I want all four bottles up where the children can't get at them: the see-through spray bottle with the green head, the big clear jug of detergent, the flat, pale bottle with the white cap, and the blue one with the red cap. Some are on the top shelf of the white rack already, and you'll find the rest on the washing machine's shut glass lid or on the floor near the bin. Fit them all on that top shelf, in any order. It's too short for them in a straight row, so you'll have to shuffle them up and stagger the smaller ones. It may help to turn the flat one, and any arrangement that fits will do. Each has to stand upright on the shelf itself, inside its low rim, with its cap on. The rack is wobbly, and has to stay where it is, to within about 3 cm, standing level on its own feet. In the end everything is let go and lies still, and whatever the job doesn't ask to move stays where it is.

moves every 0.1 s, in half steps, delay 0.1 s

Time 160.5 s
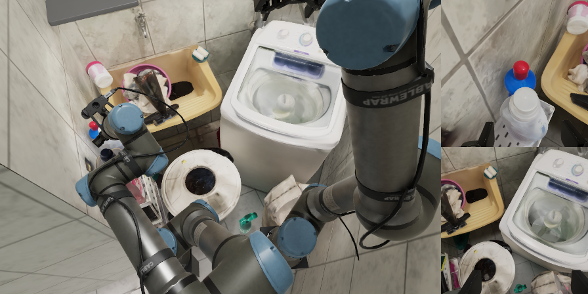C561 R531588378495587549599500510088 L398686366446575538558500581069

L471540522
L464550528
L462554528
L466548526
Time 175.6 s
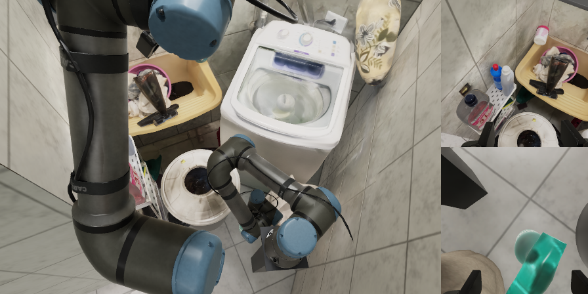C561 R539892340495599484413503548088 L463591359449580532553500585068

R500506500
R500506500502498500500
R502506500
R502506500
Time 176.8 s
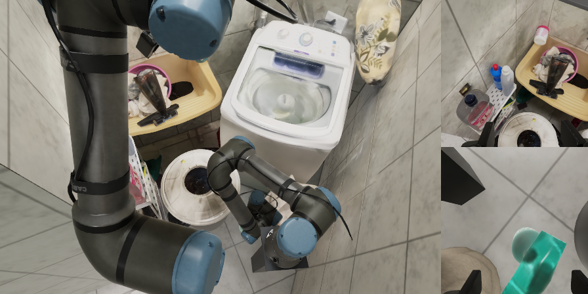C561 R539895341495599486412502547088 L463591359449580532553500585068

R500506502
R500506500
R502506500502500498500
R502506500
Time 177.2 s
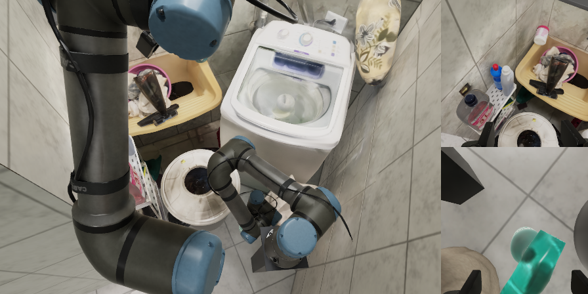C561 R538896341495599486412502547088 L463591359449580532553500585068

R500506502
R500506502
R500506500
R502506500
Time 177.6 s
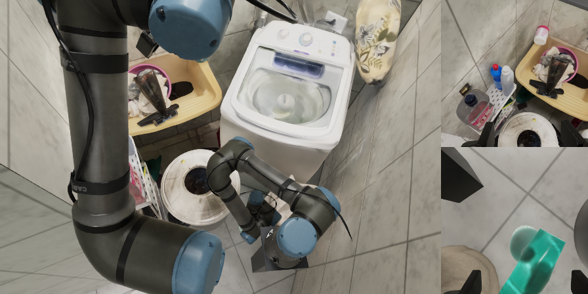C561 R538897342495599487412502547088 L463591359449580532553500585068

R502506500502500500500
R502506502
R500506502
R498506502
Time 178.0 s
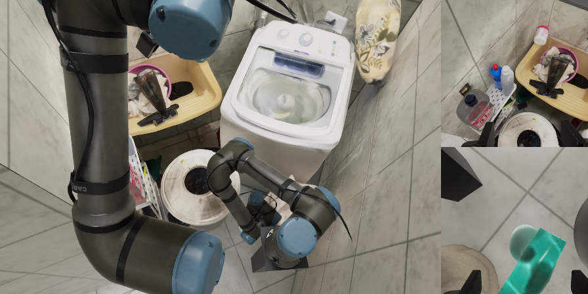C561 R538898342495599488412501547088 L463591359449580532553500585068

R500506502
R500506500
R502506502502500500500
R502506500
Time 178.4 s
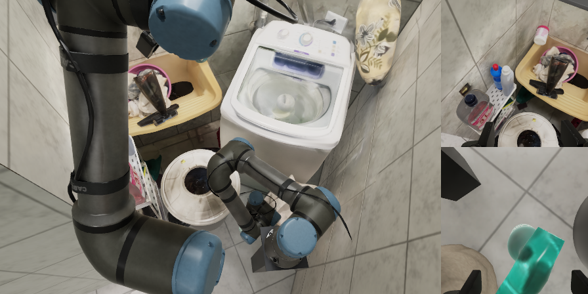C561 R538898343495599488412501547088 L463591359449580532553500585068

R500506502
R500506502
R500506502
R500506502502502500500
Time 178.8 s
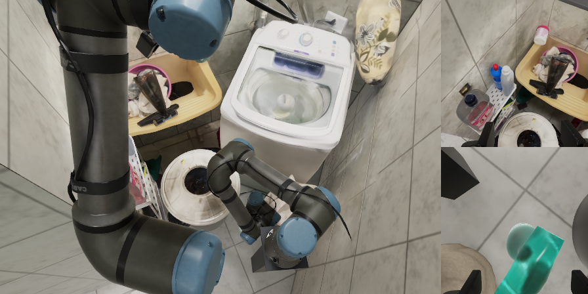C561 R538899343495599489412501547088 L463591359449580532553500585068

R500506500
R500506500
R500506500
R500506502
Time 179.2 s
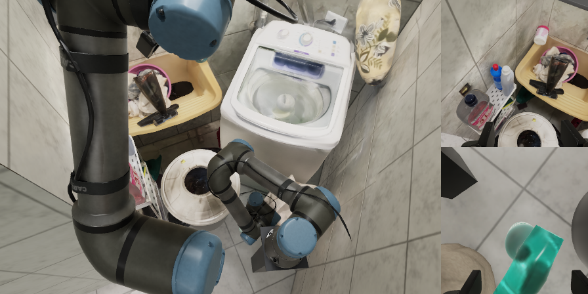C561 R537900344495599490412500548088 L463591359449580532553500585068

R502506502
R502506502502500498500
R502506500
R500506500
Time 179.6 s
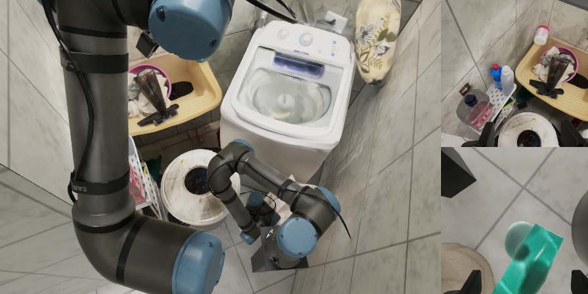C561 R537901344495599491412500548088 L463591359449580532553500585068

R500506500
R500506502
R500506500
R500506500
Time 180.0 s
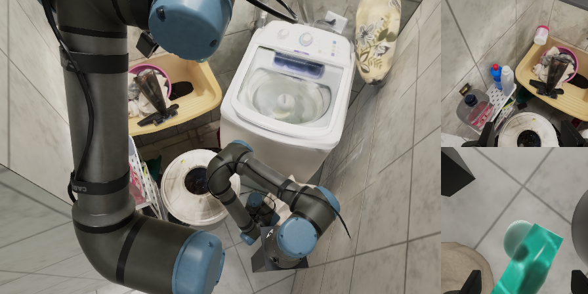C561 R537902345495600491412500548088 L463591359449580532553500585068

R502506500
R502508500
R502508500
R500506500
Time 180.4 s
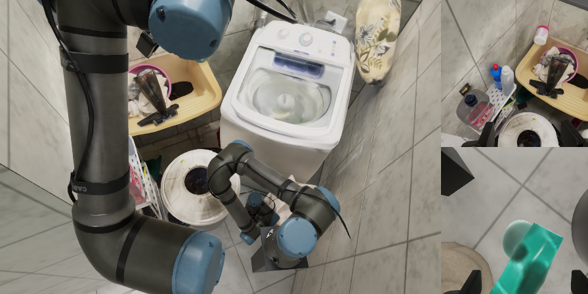C561 R537903345495600491412500548088 L463591359449580532553500585068

R500506500502500498500
R502506500
R500506500
R502506500
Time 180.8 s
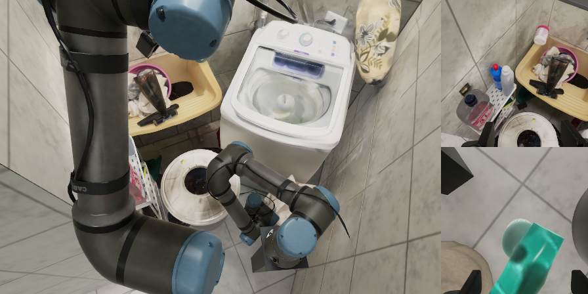C561 R537904345496600492412500548088 L463591359449580532553500585068

R502506500
R502508500
R500506500
R500506498
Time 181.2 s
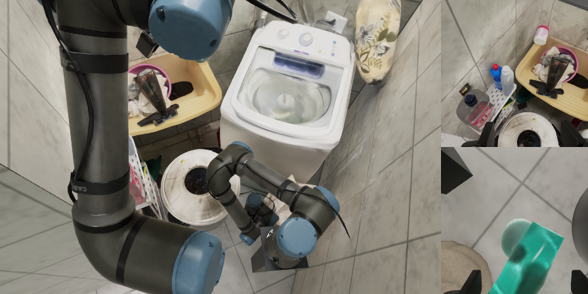C561 R537905346496600492412500548088 L463591359449580532553500585068

R502506498
R502508498
R502508500
R502506500
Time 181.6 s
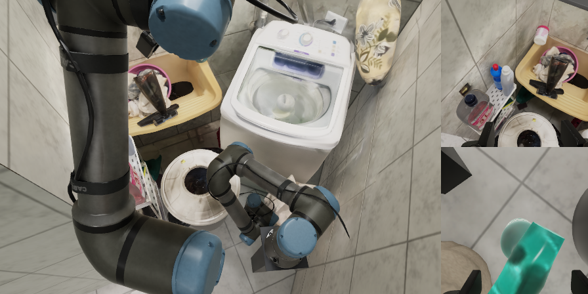C561 R537906346496600492412500548088 L463591359449580532553500585068

R502506500
R502506498
R502508498
R502506498
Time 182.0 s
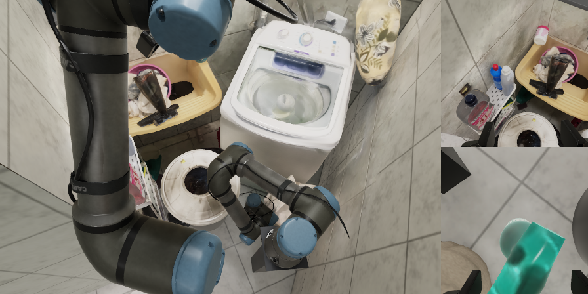C561 R537907346496600492412500548088 L463591359449580532553500585068

R500506500
R502506500
R502508500
R502508498500500498500
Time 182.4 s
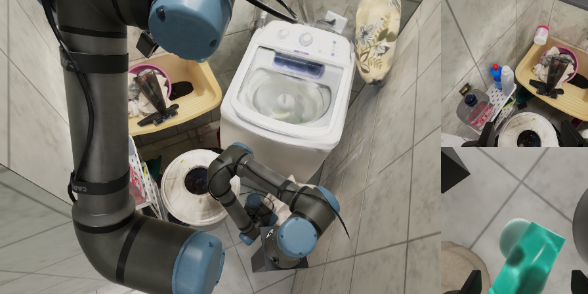C561 R536908346496600492412500548088 L463591359449580532553500585068

R502506498
R500506498
R502506498
R502508498
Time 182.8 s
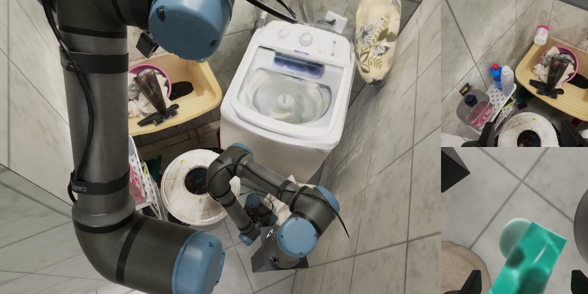C561 R536909346497600493412500548088 L463591359449580532553500585068

R502506498
R502506500
R502506500
R502508500
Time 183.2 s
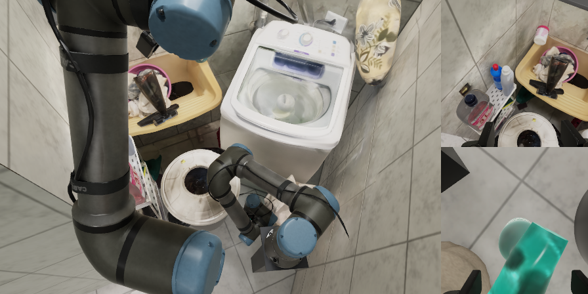C561 R536910346497600493412500548088 L463591359449580532553500585068

R502508498
R502506498500500498500
R502506498
R500506500
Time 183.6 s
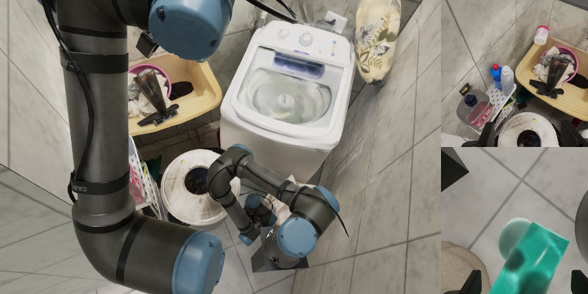C561 R536911346497600493412501548088 L463591359449580532553500585068

R500504500
hold
hold
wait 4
R502500496500500500460
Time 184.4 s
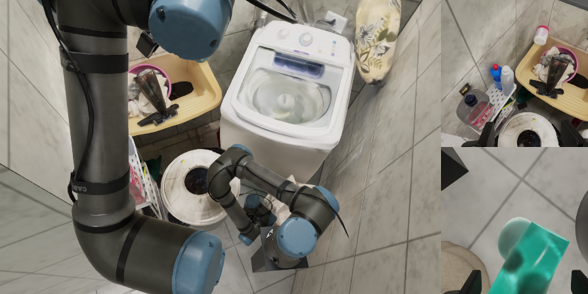C561 R536911346497600493412501548088 L463591359449580532553500585068

R504500496500500500460
R502500496500500500460
R500500498500500500460
R500500500500500500460
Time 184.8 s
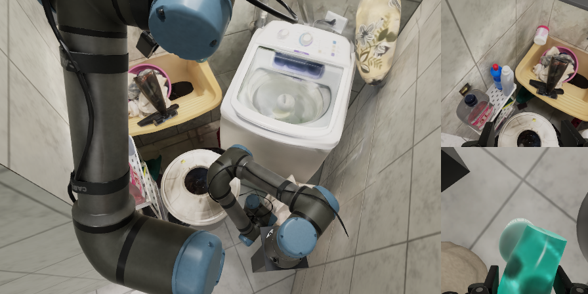C561 R537911346497600493412501548049 L463591359449580532553500585068

R500500500500500500460
R500500500500500500460
R500500500500500500460
hold
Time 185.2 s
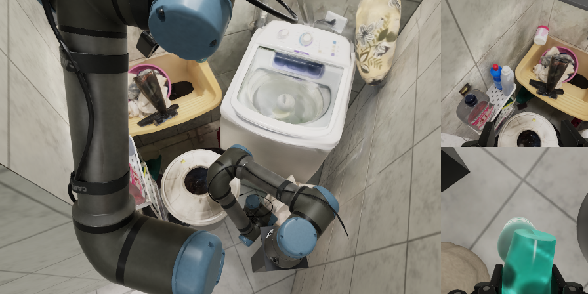C561 R537911346497600493412501548048 L463591359449580532553500585068

hold
R500488498498498500490
R502478496498494500490
R501456492496488500490
R499446490494484500490
R499434486492480501490
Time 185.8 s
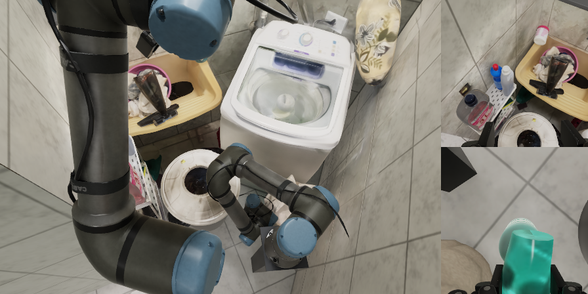C561 R537905344499599490410503543047 L463591359449580532553500585068

R499434484492480501490
R501434484492484501490
R499434486494486500490
R501434486494492500490
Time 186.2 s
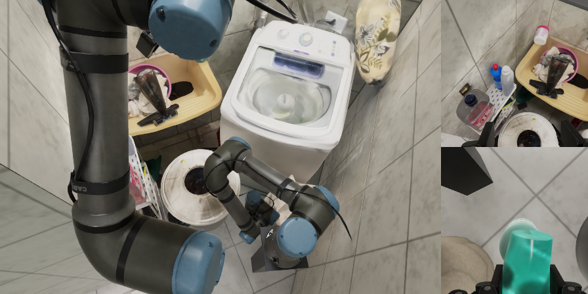C561 R538894341500599485406505533046 L463591360449580532553500585068

R501432486494494500490
R499434492494500500490
R500436494494502500490
R500452498496504500490
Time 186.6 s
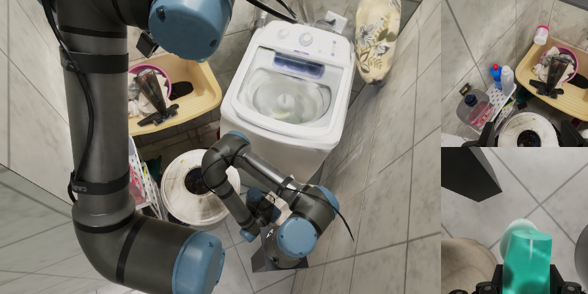C561 R539882338501598481405507531046 L463591359449580532553500585068

R500464498496504500490
R498482500
R498490502
hold
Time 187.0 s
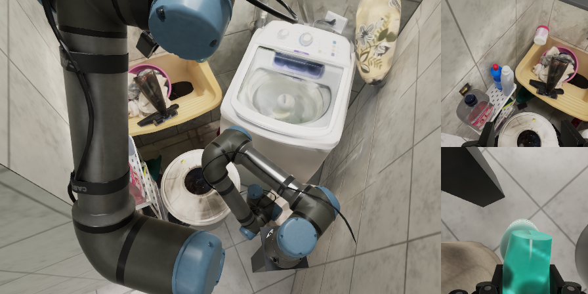C561 R539877338501598479406508532046 L463591359449580532553500585068

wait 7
R500488500500502500490
R502474500498504500490
R504446502496508500490
R504430504496510498490
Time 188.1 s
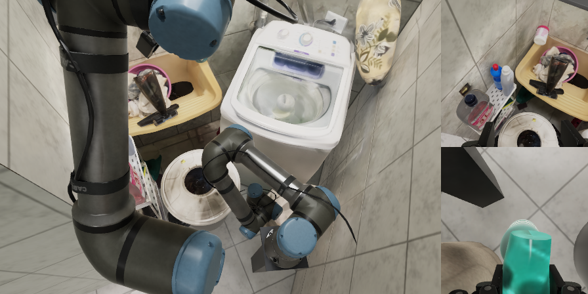C561 R539873338500598478406508534046 L463591359449580532553500585068

R503412512496512498490
R503406516494512498490
R500398524494512500490
R498396526494510500490
